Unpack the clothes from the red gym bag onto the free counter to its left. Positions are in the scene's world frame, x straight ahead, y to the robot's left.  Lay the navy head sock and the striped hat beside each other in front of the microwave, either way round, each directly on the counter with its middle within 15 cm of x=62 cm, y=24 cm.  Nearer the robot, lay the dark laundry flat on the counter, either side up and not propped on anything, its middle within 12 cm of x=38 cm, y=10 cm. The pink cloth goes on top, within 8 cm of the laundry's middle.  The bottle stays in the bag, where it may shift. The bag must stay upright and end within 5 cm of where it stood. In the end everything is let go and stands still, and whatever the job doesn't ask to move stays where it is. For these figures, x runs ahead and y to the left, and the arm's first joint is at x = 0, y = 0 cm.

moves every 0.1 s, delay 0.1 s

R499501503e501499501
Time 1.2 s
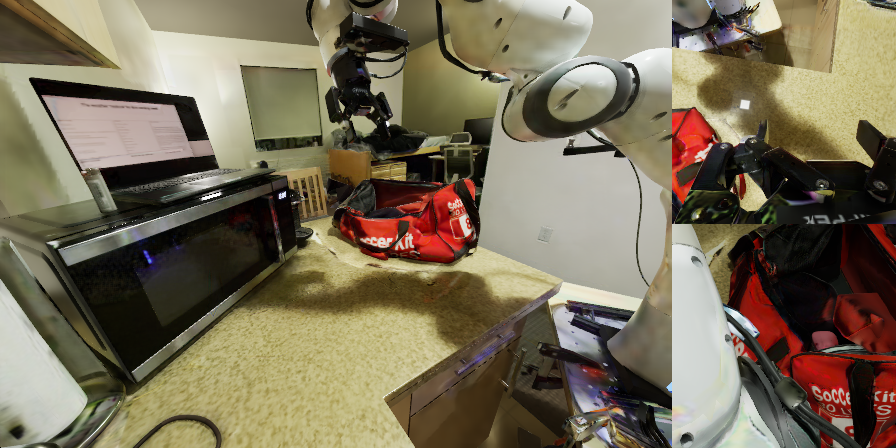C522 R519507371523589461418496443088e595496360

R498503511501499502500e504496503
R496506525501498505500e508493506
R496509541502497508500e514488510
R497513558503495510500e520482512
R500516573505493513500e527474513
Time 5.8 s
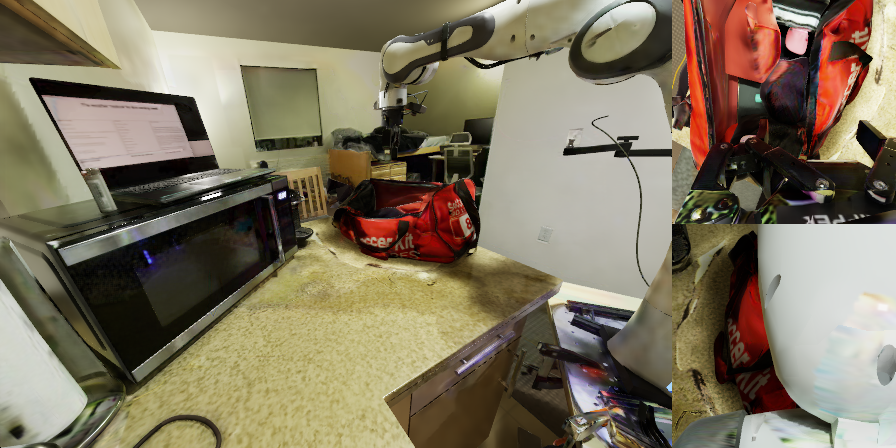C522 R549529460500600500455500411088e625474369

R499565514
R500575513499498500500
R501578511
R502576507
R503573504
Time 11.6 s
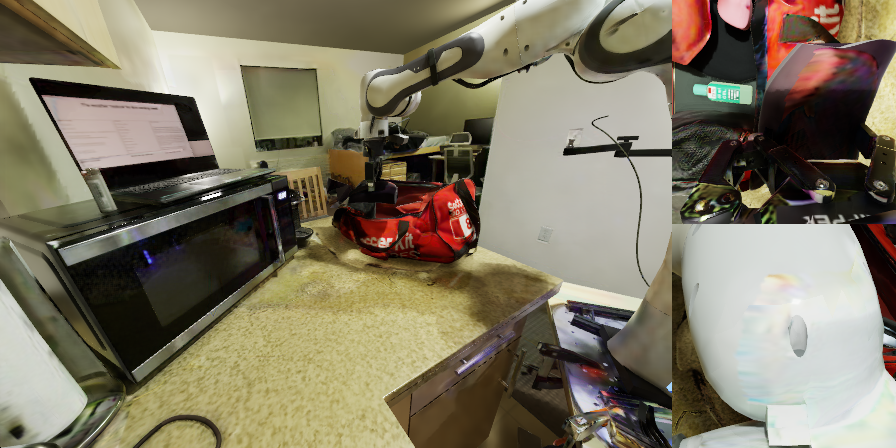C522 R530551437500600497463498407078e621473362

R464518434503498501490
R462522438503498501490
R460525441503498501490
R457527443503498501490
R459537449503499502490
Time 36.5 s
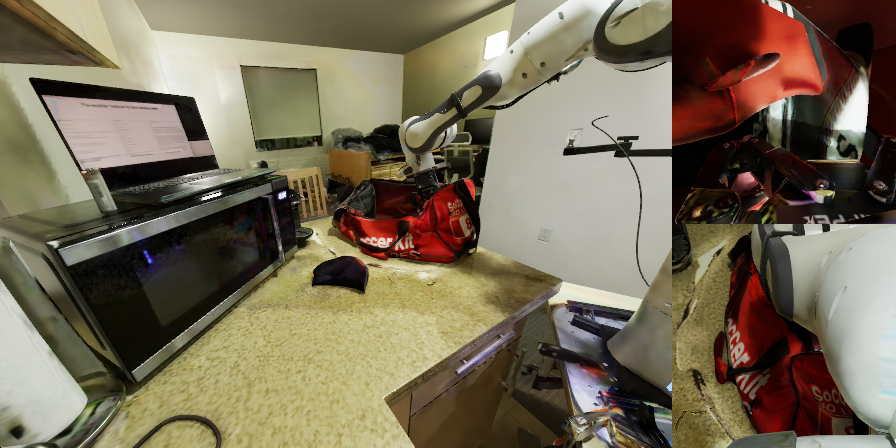C522 R588578440526593475568464436085e634469366

R507499494502503501500
R507499495502503501500
R507499494501503501500
R505500495
R502500496
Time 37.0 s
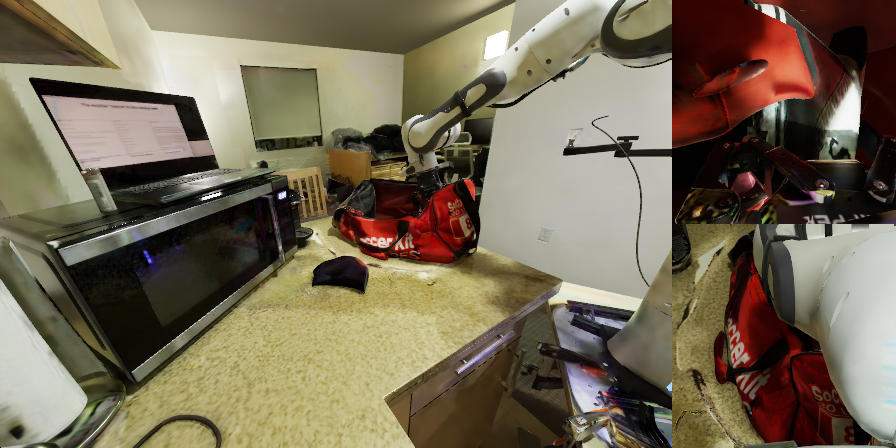C522 R590577440525594476567465435085e636468365

R499501497
R498501498
R498501499
R498501500
hold
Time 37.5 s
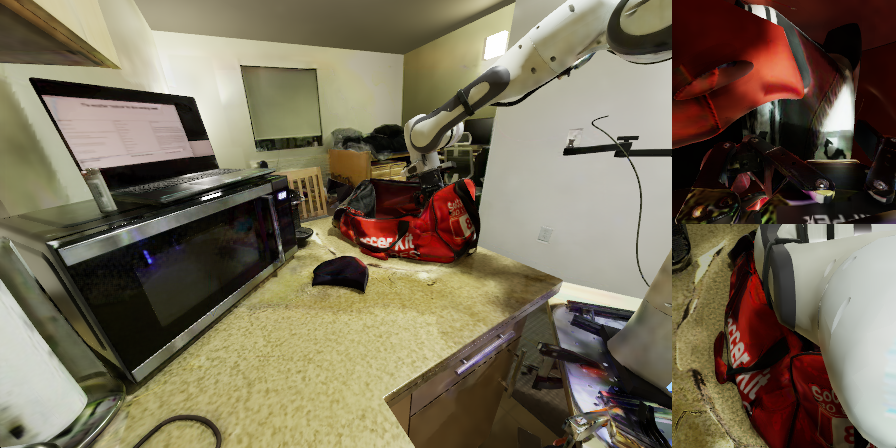C522 R590577438524594476566466434085e636467364

hold
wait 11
R499500502500499500460
R499500501500499500460
R500500501500499500460
R501500500500499500460
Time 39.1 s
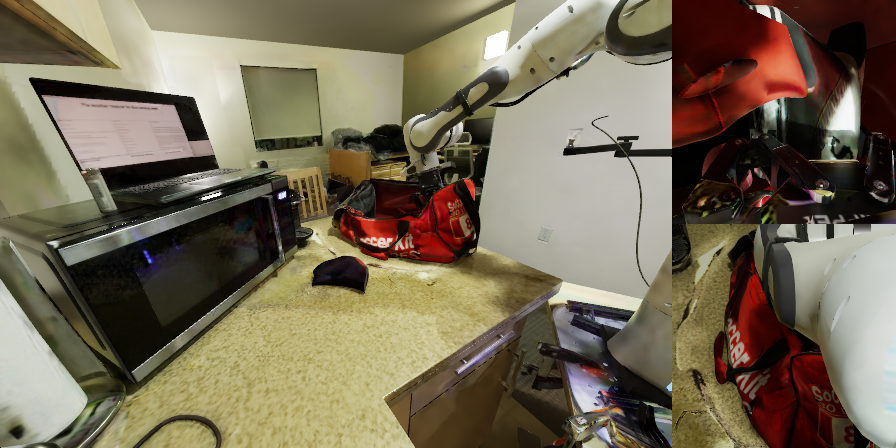C522 R589577439524594476567466433069e636467364

R502503498499499499460
R503503497499499499460
R503503498499499499460
R503503498
R503503498
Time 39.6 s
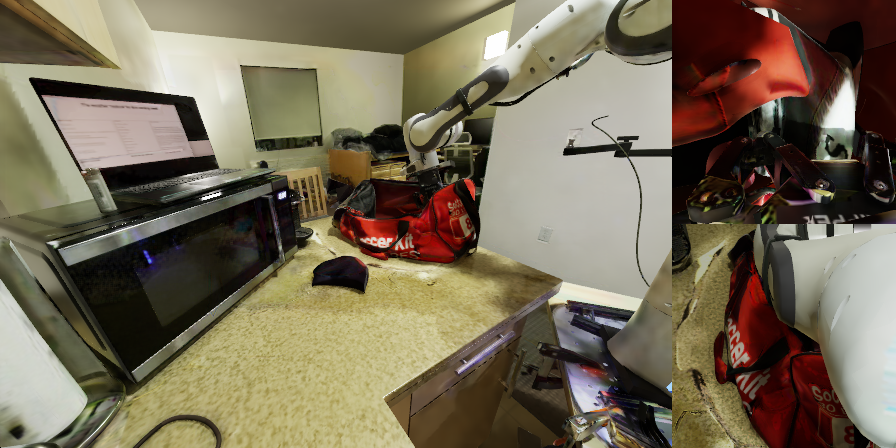C522 R589577439524594476567466433065e636467364

R503503498
R503503498
R503503498
R503503498
R503503498
R503503498
R503503498
R503503498
R503503498
R503503498
R497490503
R492478508
R485467514
R480459519
R475456525503499502490
R472457527504498504490
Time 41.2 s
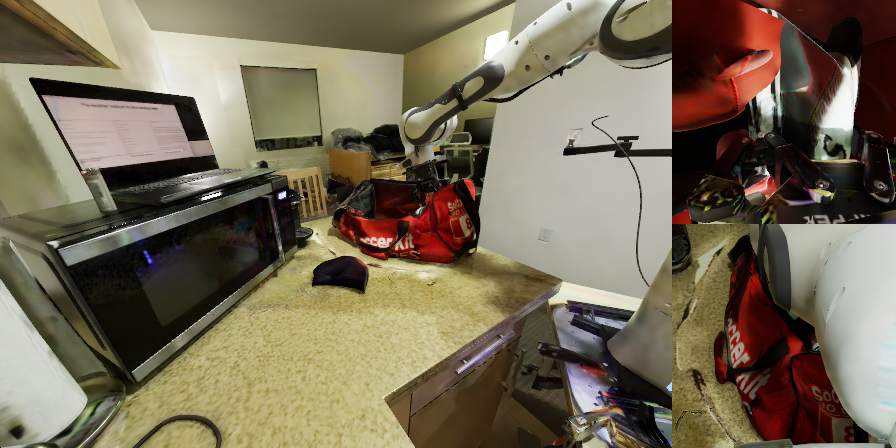C522 R586570441525594476567465434064e635468365

R470459528505498505490
R468461528505498506490
R465463526505497507490
R463463524505497507490
R457464515505498507490
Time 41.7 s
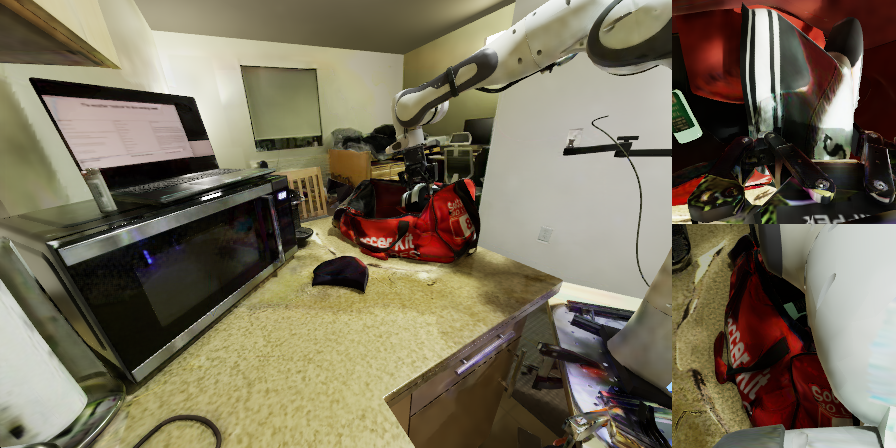C522 R575558450520597483570474433064e632470367

R452463507505499507490
R446467487502505505490
R442471470500511502490
R440477455499514501490
R440481448499515500490
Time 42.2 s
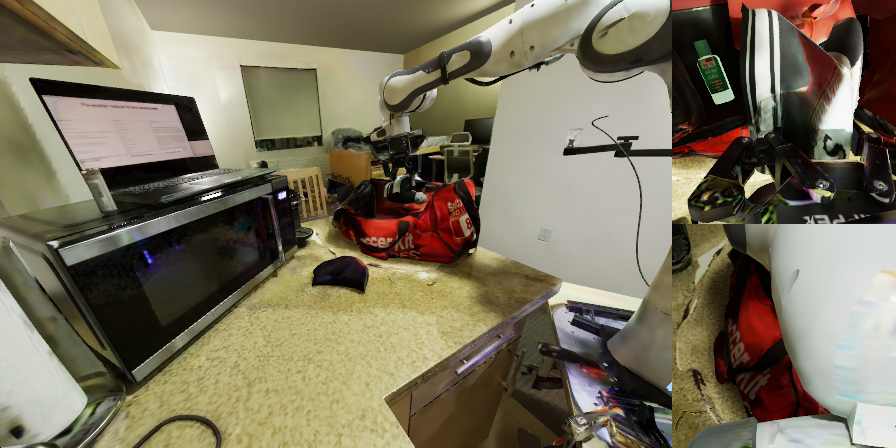C522 R557549447514598486570480431064e628472367

R443484444499516500490
R447484442499516499490
R453487439498516499490
R457490436498515500490
R464494433499515500490
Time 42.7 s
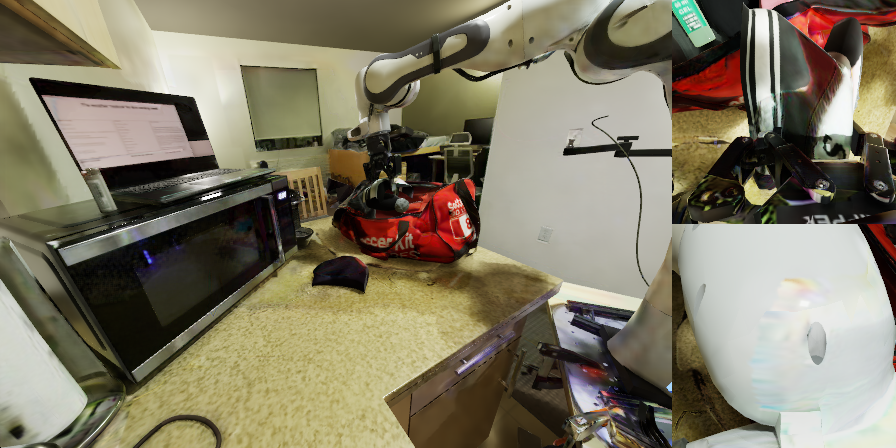C522 R536547423513597482557478421064e622473363

R470499429499514500490
R475502426500514500490
R478503424500513501490
R481502424501513501490
R482501424501513501490
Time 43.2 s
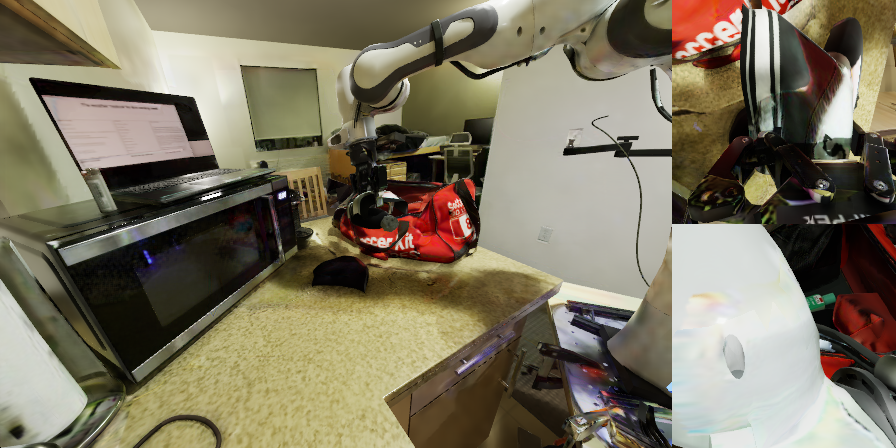C522 R522551395512596476545473415064e619471356

R483501424501514501490
R482502424501514501490
R482504426501514501490
R482506427501514501490
R484521436501513501490
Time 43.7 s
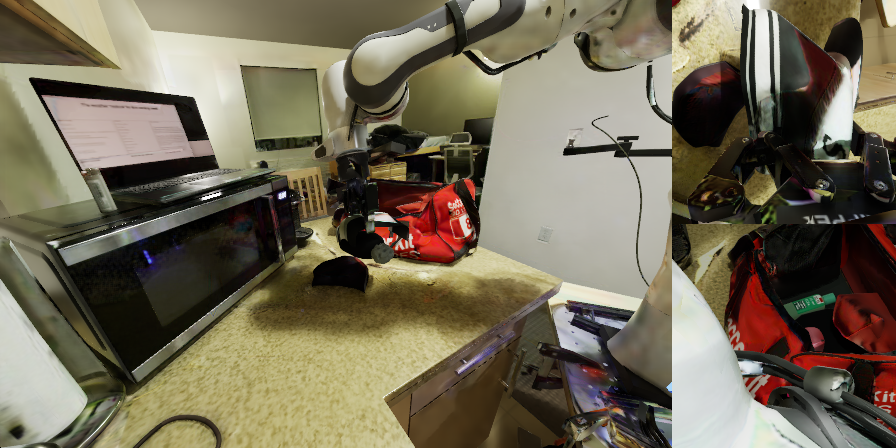C522 R513555365510596473533471410064e619469349

R486534445501511501490
R492547465501508502490
R496554481501506502490
R499551495501505502490
R499544501501504502490
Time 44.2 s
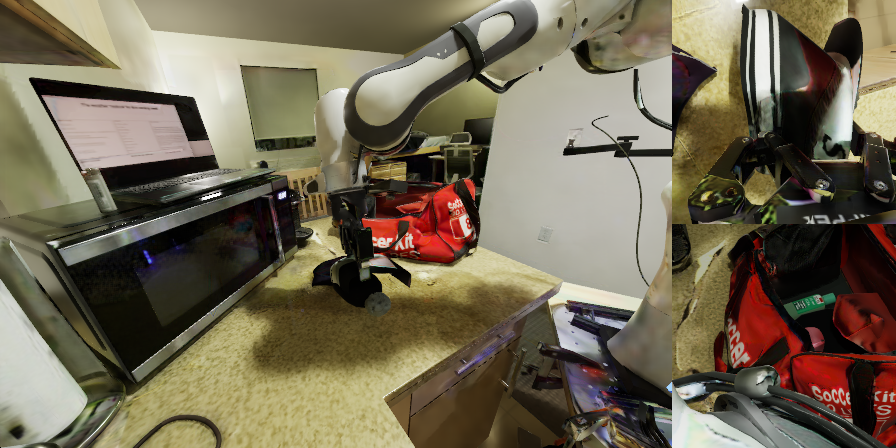C522 R509572347509596473525471408063e615470346

R498533502501503502490
R498524503502502502490
R498517503502502502490
R498512504502501502490
R498505504502501502490
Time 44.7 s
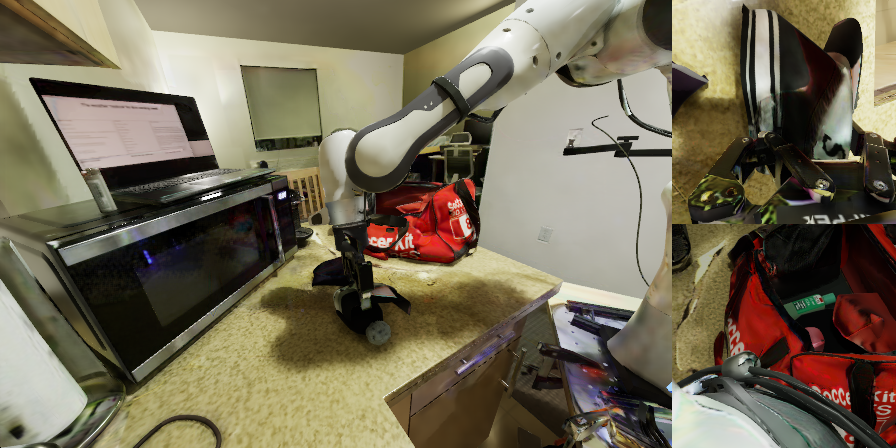C522 R509588346509595471523470407063e611474348

R498499504503501502490
R498497504503501503490
R498497504503501502490
R499497504503501502490
R499497504503501502490
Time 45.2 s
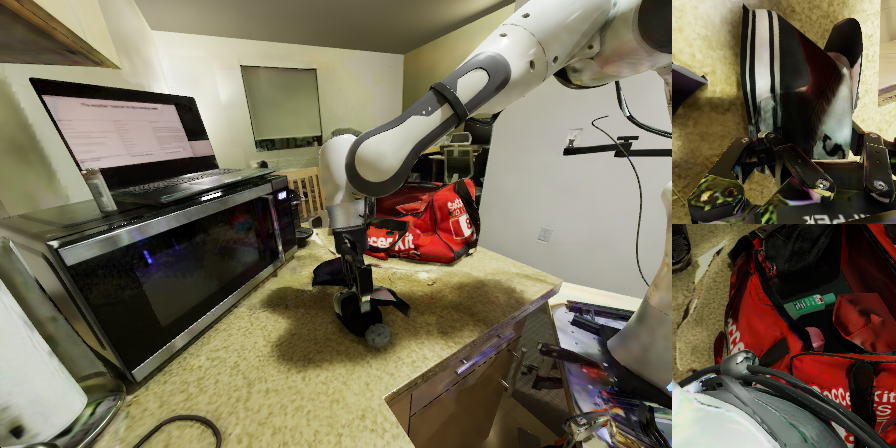C522 R509589346508595471523470407063e610474348

R500497504502501502490
R502497503
R503497502
R503497502
R503497501
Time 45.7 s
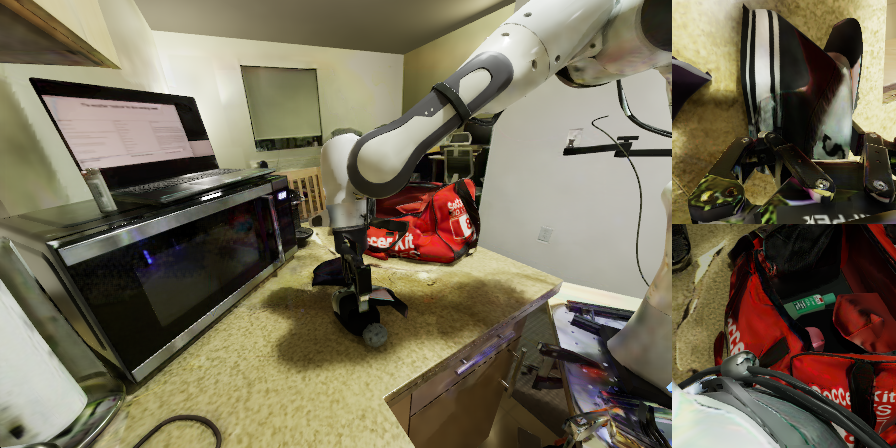C522 R508589347506596473523472407063e611474348

R502497500
R501497500
R500498500
R499498499
R499498499
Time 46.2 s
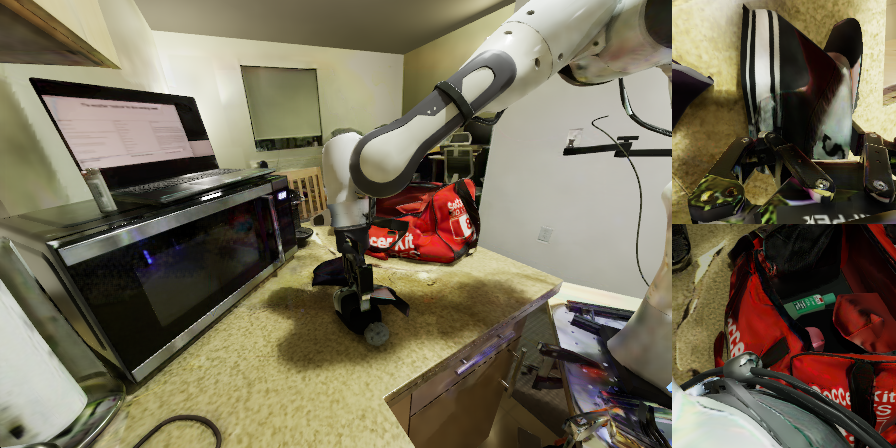C522 R509589348506596473522472407063e612473348

R499498499
hold
R500499500500500500525
R500499500500500499525
R500499500500500499525
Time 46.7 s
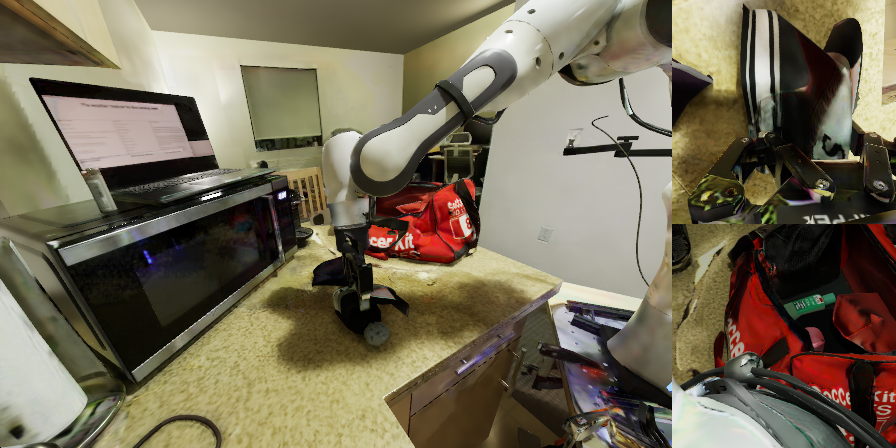C522 R508588347506596473522472407067e612473348

R500498500500499499518
R499485504500499499508
R499473508
R497460512
R496453514
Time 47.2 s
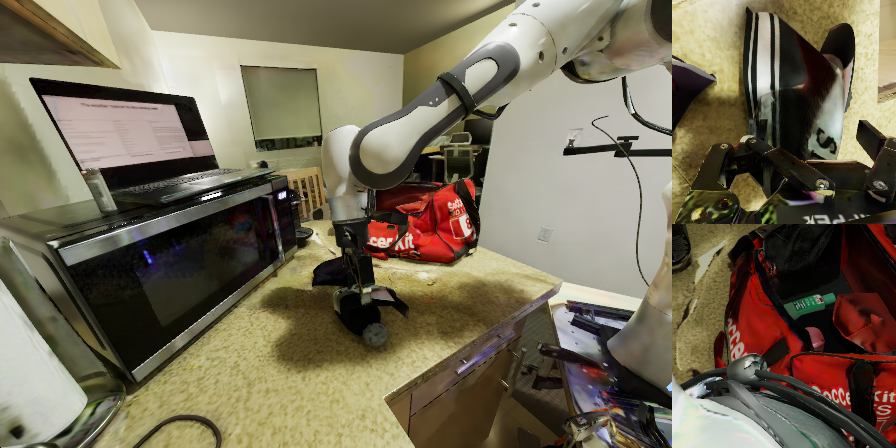C522 R508584348506596473522473406088e613472347

R496447515
R495444516
R496439520
R496435524
R504440537500496501500
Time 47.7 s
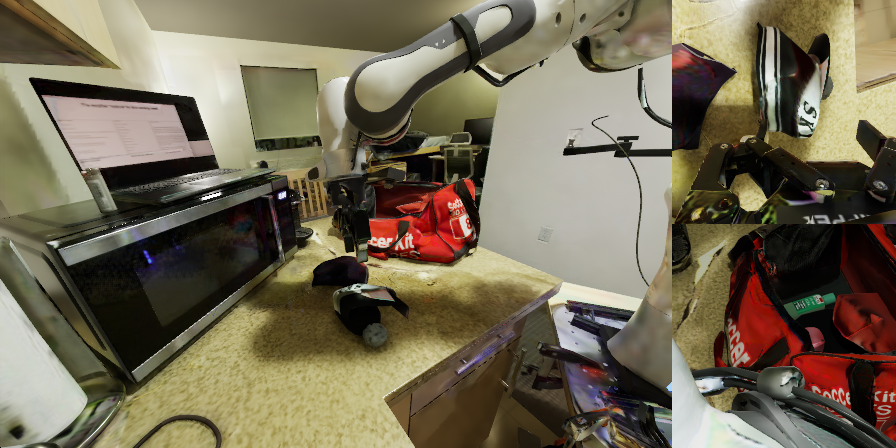C522 R508560355506596474522473406088e618469347

R511447548500493502500
R522464559500487503500
R529478566501483504500
R533489569501482505500
R536494569501481505500
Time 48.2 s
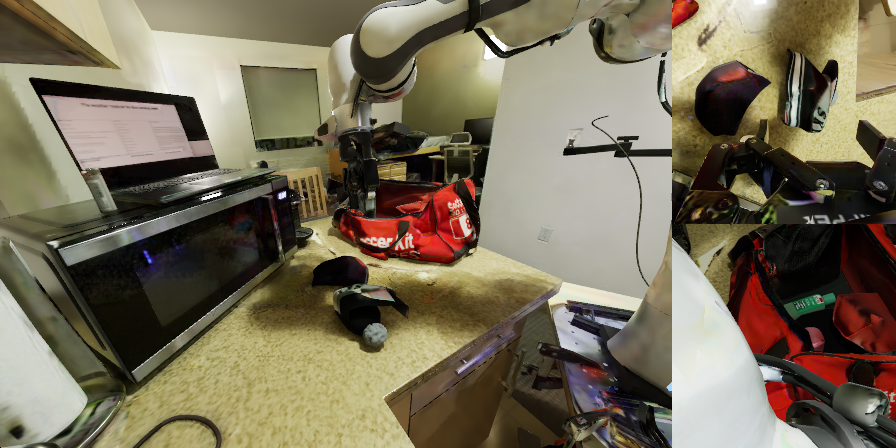C522 R514544374505597477531476408088e623467348

R537495567501481505500
R539495566501480505500
R540495565501480505500
R540495565501480506500
R539495565501480506500
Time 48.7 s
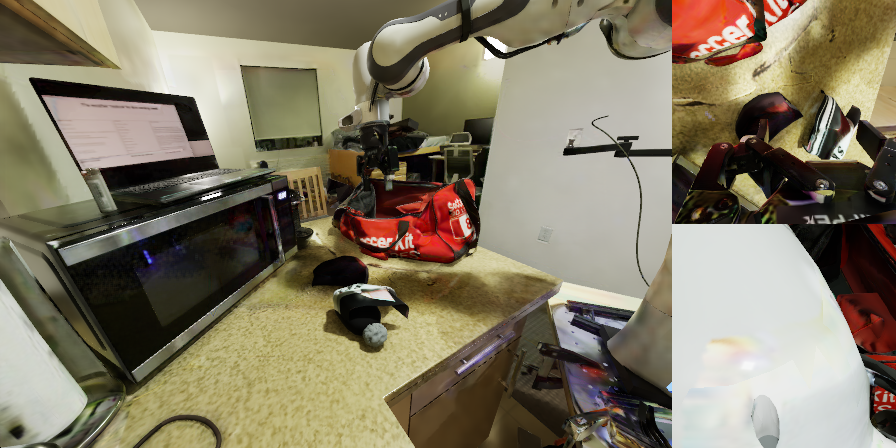C522 R528541402503598480550481415088e628465352

R538494565501480506500
R539497565502479506500
R538499565502477506500
R540508562502479506500
R541516560501482505500
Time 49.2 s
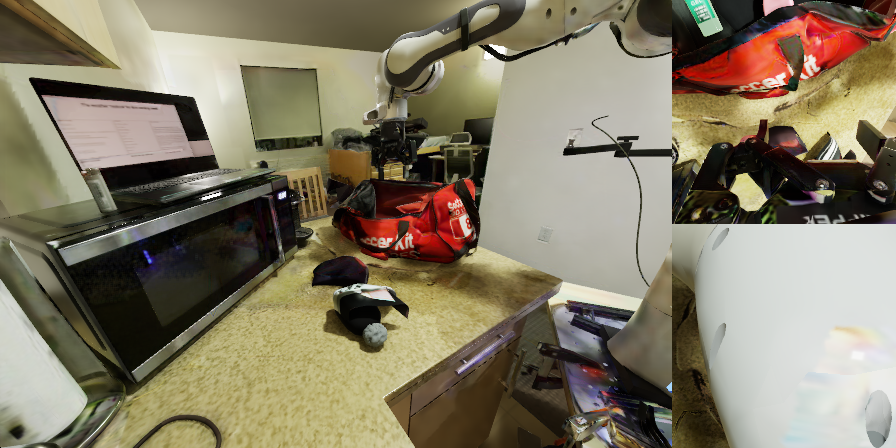C522 R545539427500599484568488427088e633465357

R542528555501484505500
R542538552501485505500
R539543544501486505500
R535542538501487505500
R520530524501490504500
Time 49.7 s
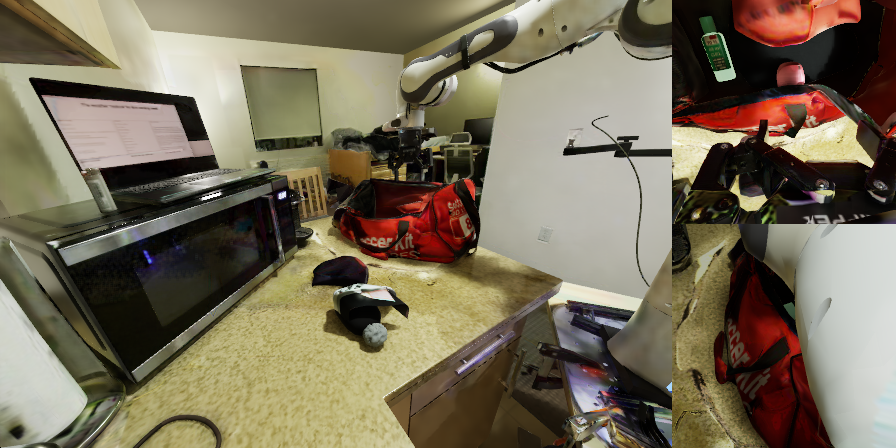C522 R564547446498599485578492438088e636466361

R507519513501493503500
R497510506501494503500
R493506503501495503500
R493506503501496502500
R493506502500496502500
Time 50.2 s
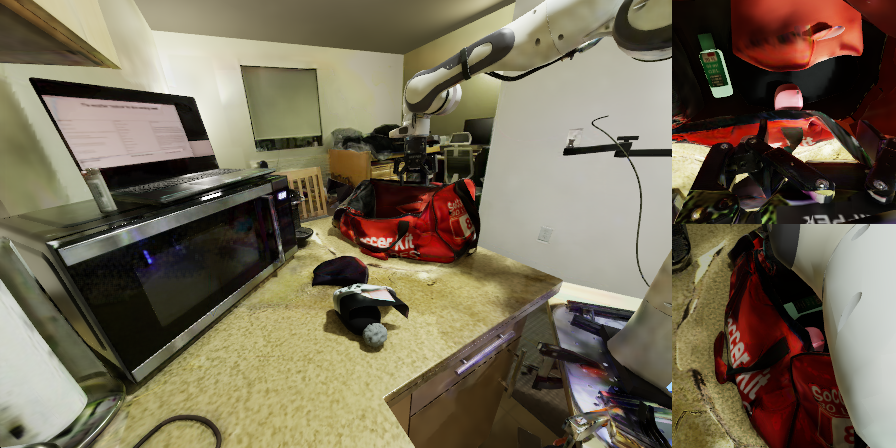C522 R568552451498599486581493442088e637466363

R494506501500497502500
R496505502
R498504502
R498502501
hold
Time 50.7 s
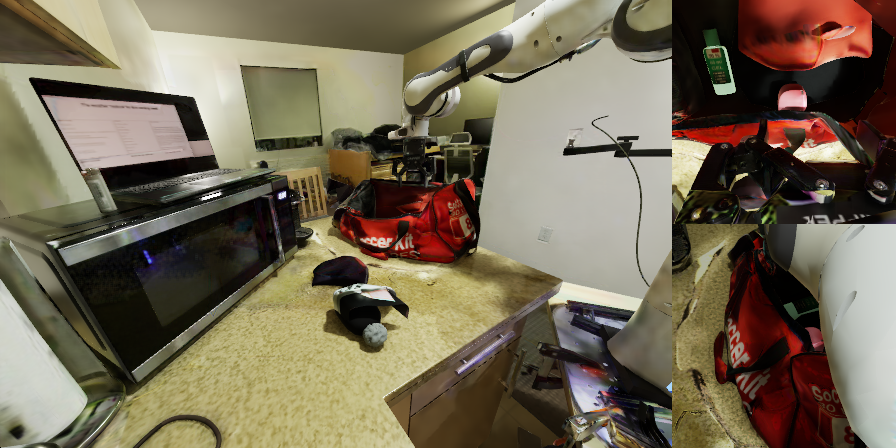C522 R567553451497599486583495444088e637466363

hold
hold
hold
hold
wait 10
R498515500500500500486
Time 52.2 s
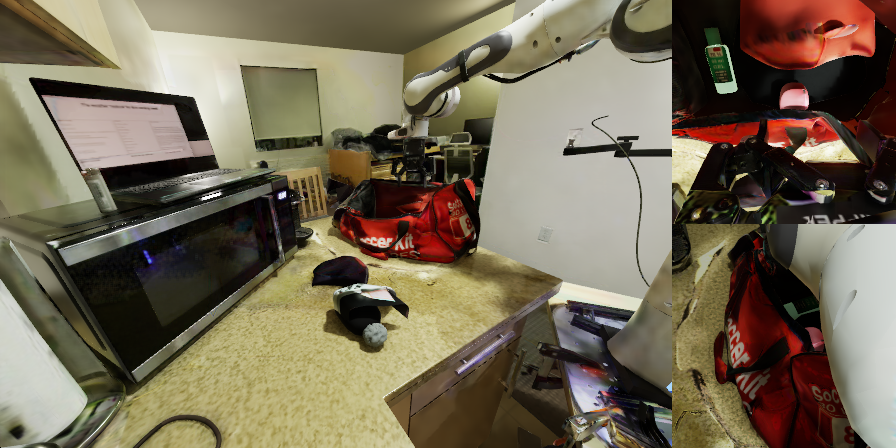C522 R567553451496599486583495444088e636467363

R496530499500500500486
R495535499500500500488
R494544498
R494547497
R495541497
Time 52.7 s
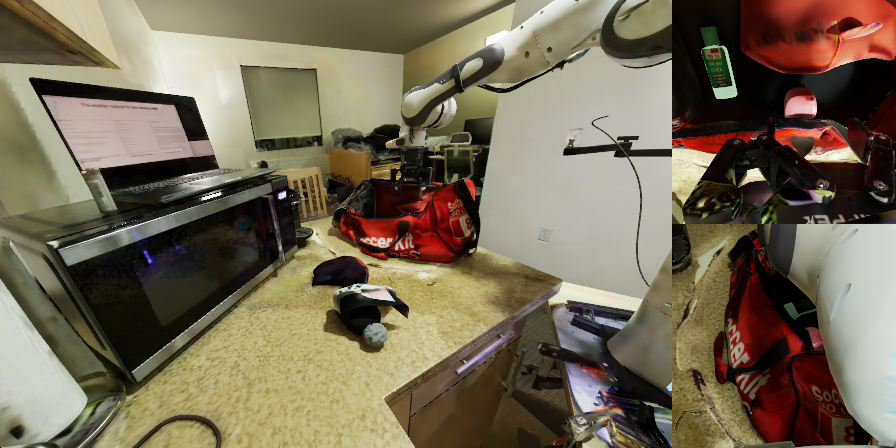C522 R565562451496599485583495444074e635468365

R497534495
R499527495
R500524494
R500523493
R501517493
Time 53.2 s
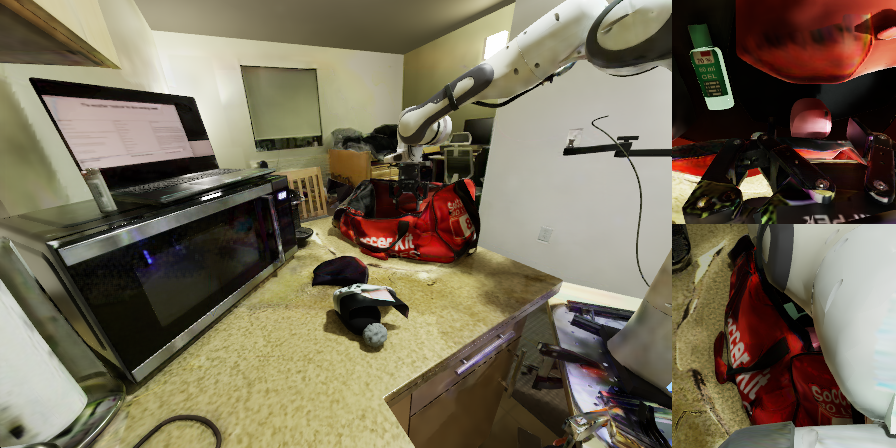C522 R564574451496599485583495444074e633470368

R500517493
R500516494
R500516494
R500513494
R500512494
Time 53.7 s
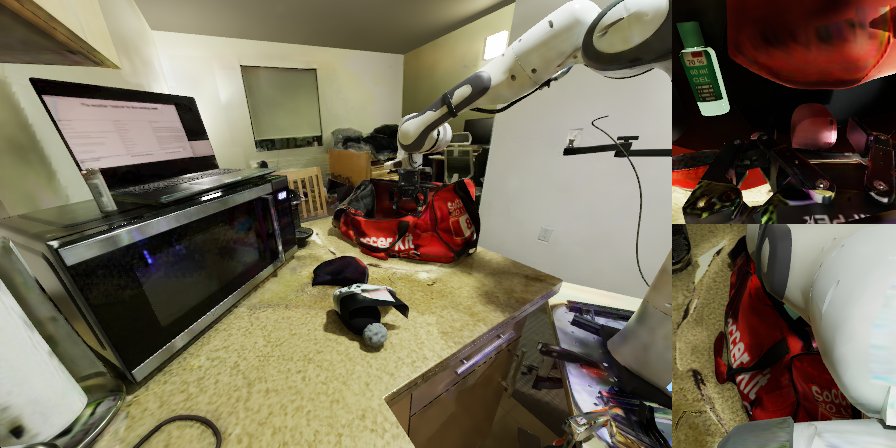C522 R564579450496599485583495444074e632471369

R500511495
R500512495
R500513494
R500512494
R500509494
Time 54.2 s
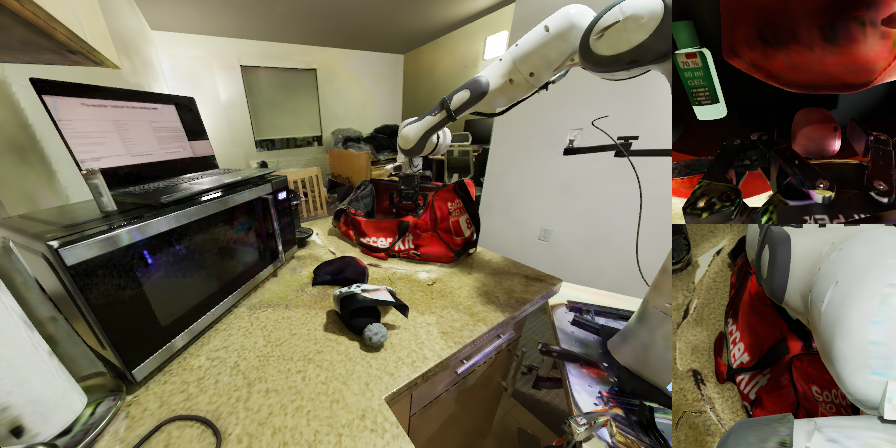C522 R564583450496599485583495444074e632472370

R500506495
R500504495
R500503495
R500503495
R500501496
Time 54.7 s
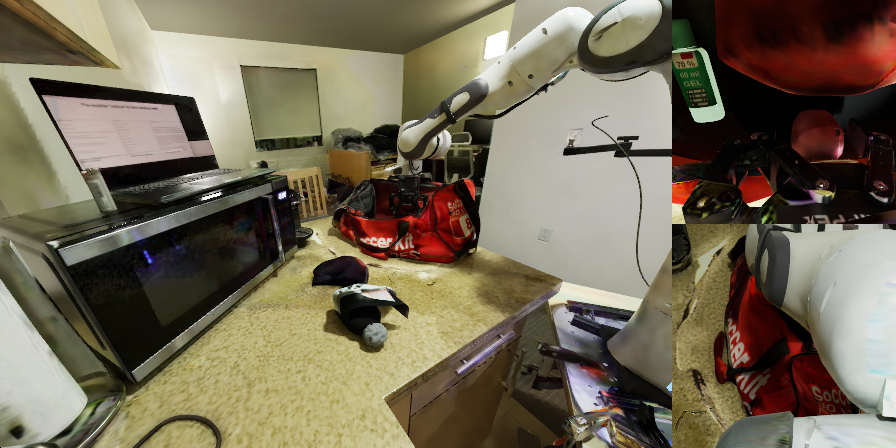C522 R564585449496599486583495444074e632472370

R500499497
R501498498
R502497499
R502497499
R502497500
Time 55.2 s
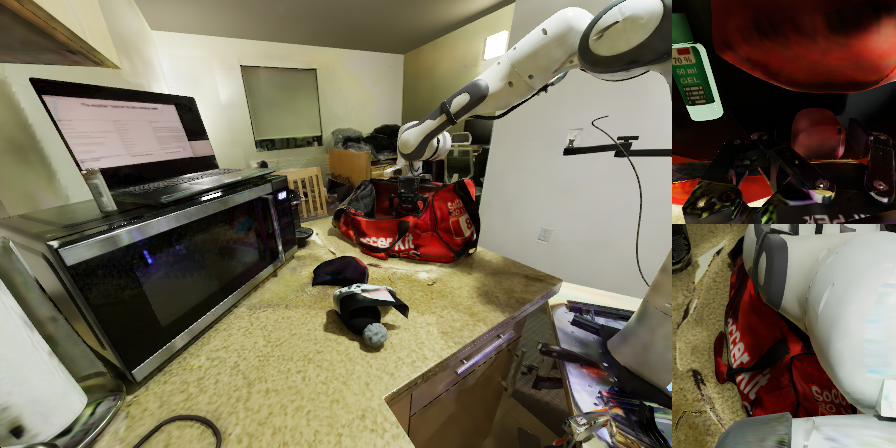C522 R563585449496599486583495444074e632472370

R502498500
hold
hold
hold
R500501500500500499460
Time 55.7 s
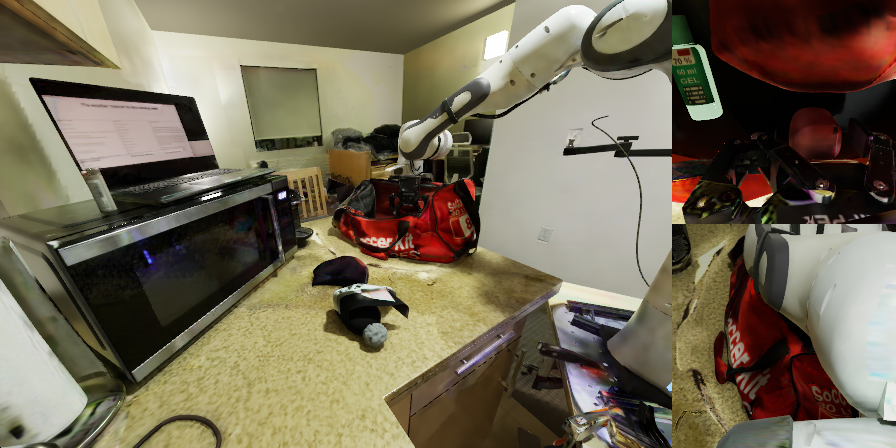C522 R564584449496599486583495444074e632471369

R499501500500500499460
R499501500500500499460
R500501501500500499460
R500501501500500499460
R501501501500500499460
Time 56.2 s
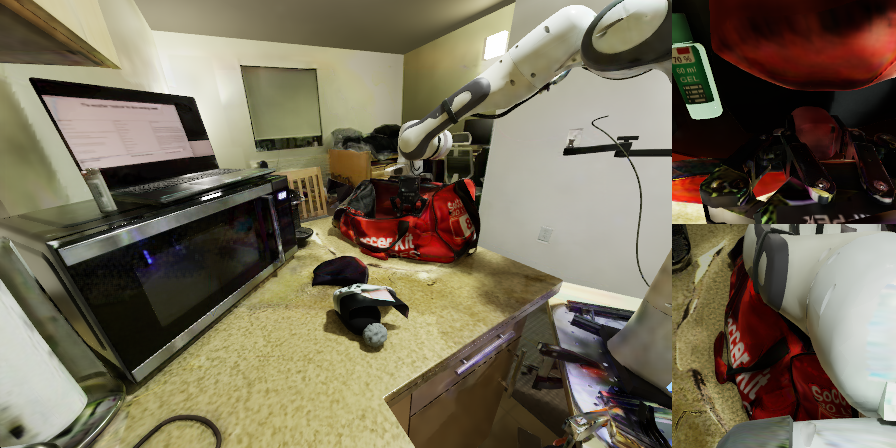C522 R564584448496599486583495444040e632471369

R500501501500500499460
R500501501500500499460
hold
hold
hold
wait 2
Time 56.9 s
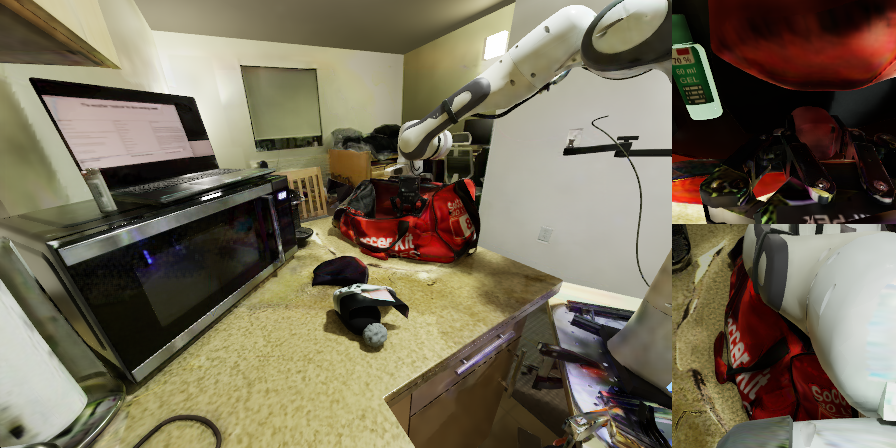C522 R564584448496599486583495444040e632471369

hold
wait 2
R500486503
R501471505
R501458507
R502449509
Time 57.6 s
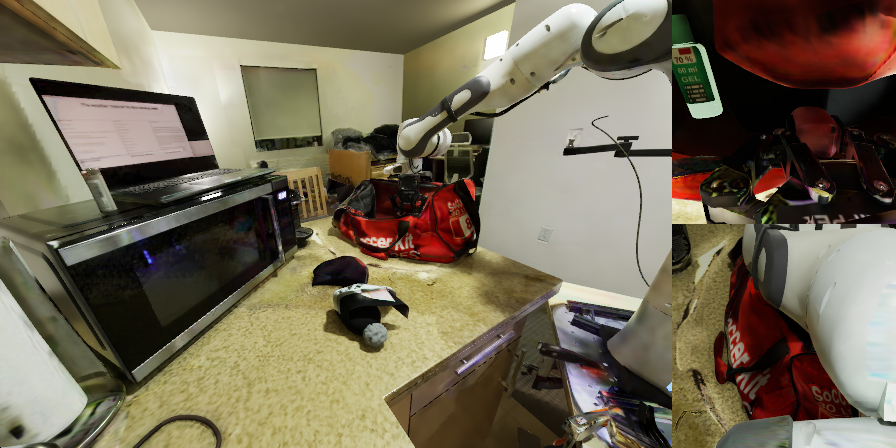C522 R564582449498599485583494444040e632471369

R502443507
R501439505
R495441496500505502490
R489445490500510502490
R480457479500519502490
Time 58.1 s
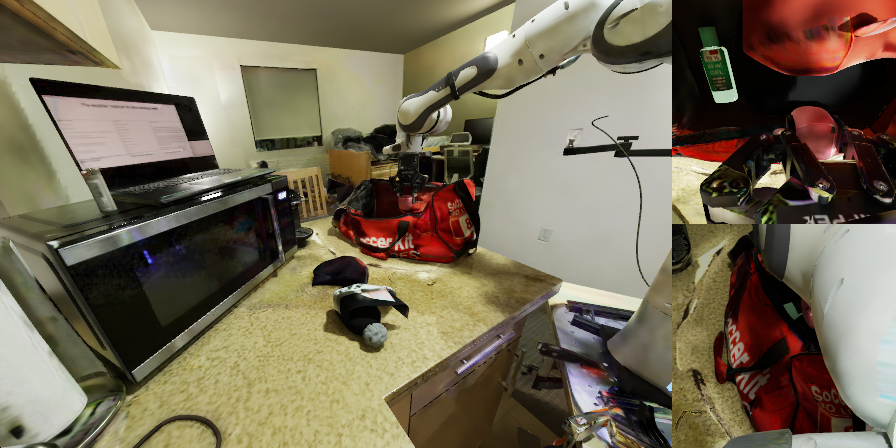C522 R563561451498599486580494441039e634469366

R471468470500527502490
R464478461499532502490
R461485455499534503490
R465491449499535503490
R468495447500536504490
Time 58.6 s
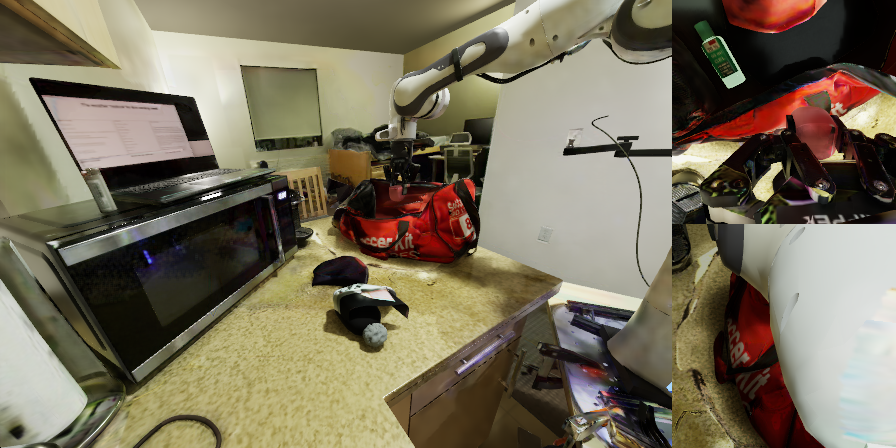C522 R552553441495599488556493418039e634466360

R477499448501536504490
R484502450501537504490
R491505451501537504490
R496507451501537504490
R499509449502537504490
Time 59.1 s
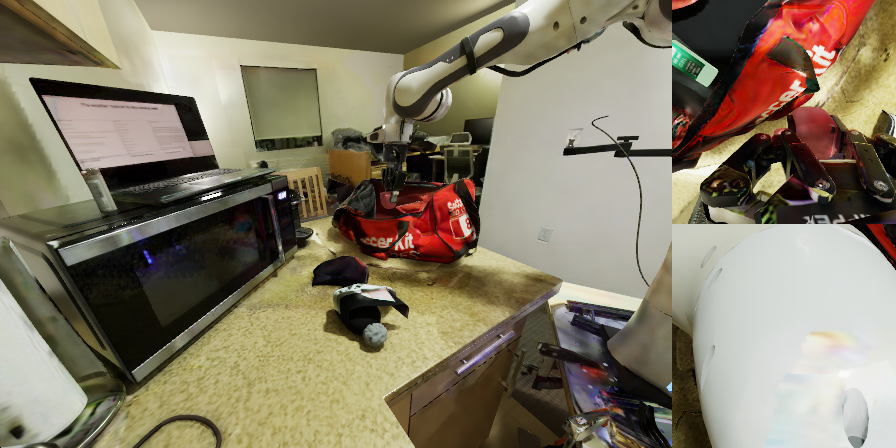C522 R542555424491599492514493401039e635463351

R501511447502537504490
R503512447502537504490
R505513448502537503490
R507515454502537503490
R508517460503536502490
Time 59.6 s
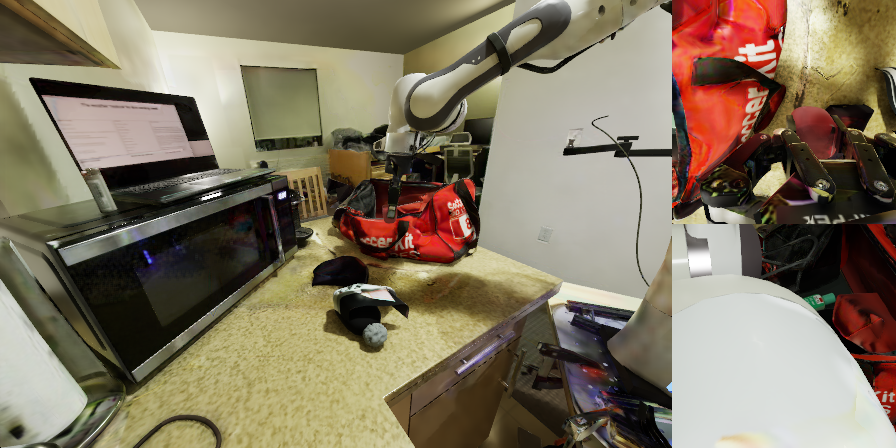C522 R538561404488599498463493407039e640459342

R509528465503530502490
R508539468503524502490
R508550477503515502490
R508558486503508502490
R506556495502504502490
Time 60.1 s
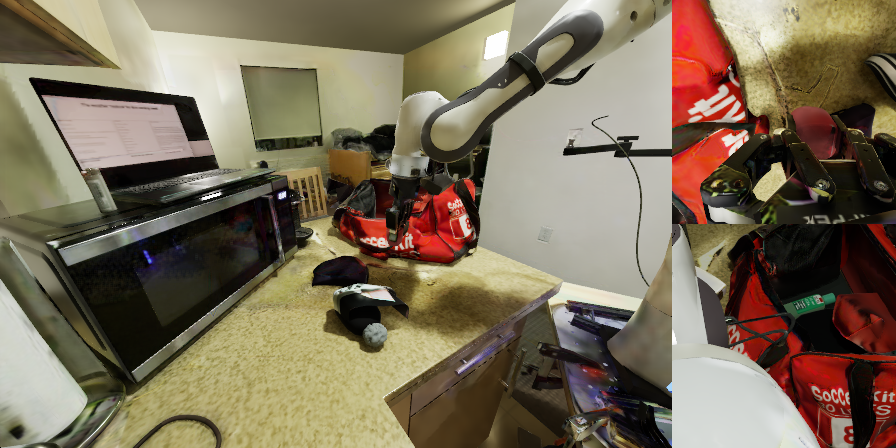C522 R539574393488599503439495421039e640459339

R504552500502502502490
R502542502502501502490
R501534502
R501525502
R501520502
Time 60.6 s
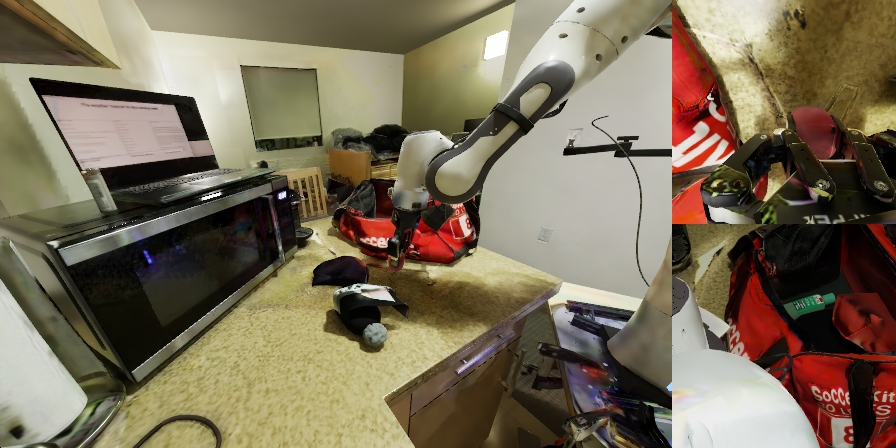C522 R540592392488599504438495422039e634461345

R502512503
R502505503
R503500503
R503499503
R504499503
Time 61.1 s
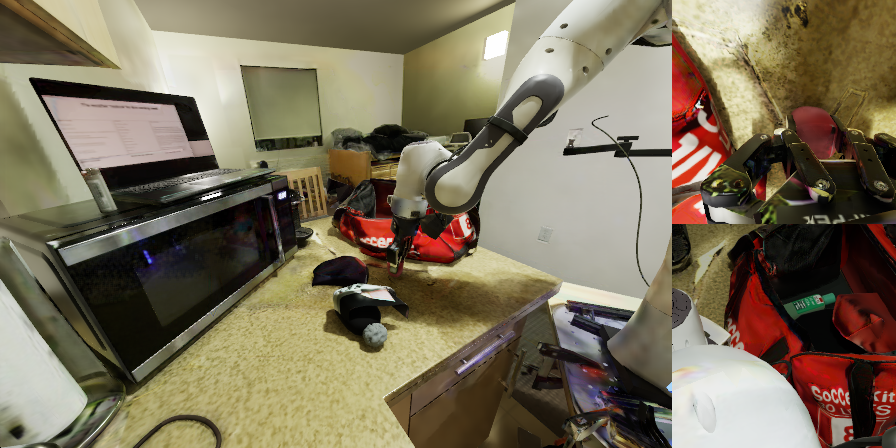C522 R540597392488599504438495422039e631463347

R503499503
R504499502
R504499501
R505499500
R504498500
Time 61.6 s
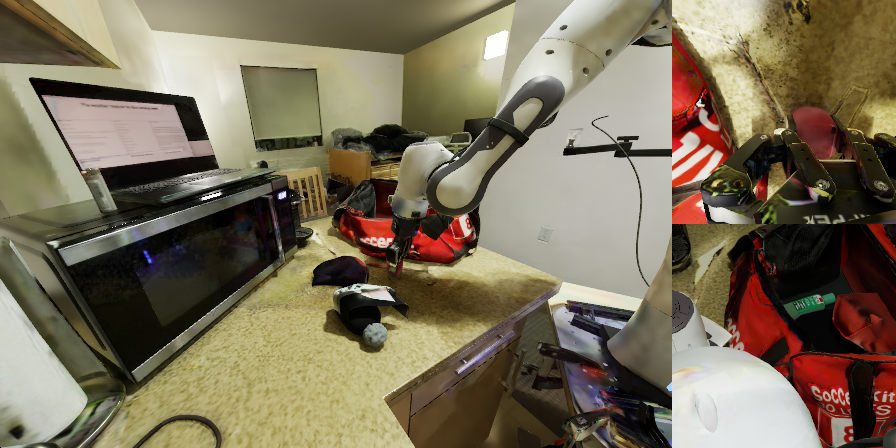C522 R539597392486599505438495422039e632463347

R504498499500500500540
R503498499500500500540
R501497499500500500540
R499496499500500500540
R500483499500500500531
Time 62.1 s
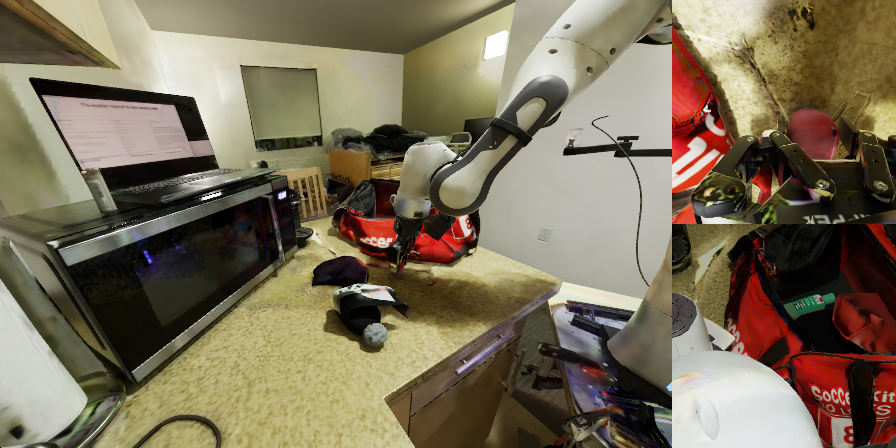C522 R541597392486599505437496422067e633462346

R502470498499500500521
R505459497499500500512
R507451496
R506444499
R505440502
